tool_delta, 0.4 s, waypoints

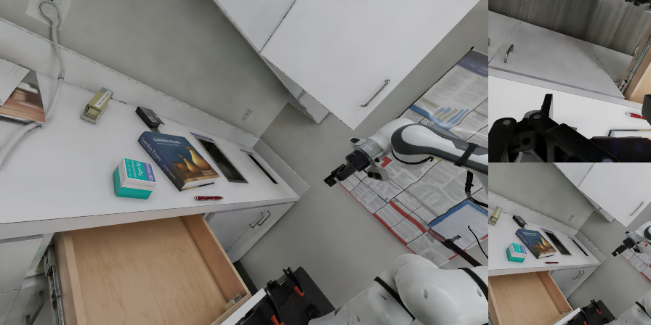R 470 90 685, -18 98 -2, -42 -10 -90, 88. Camera 356, 22 29 93, 80 -60 0

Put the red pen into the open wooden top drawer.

R515496579502500493500
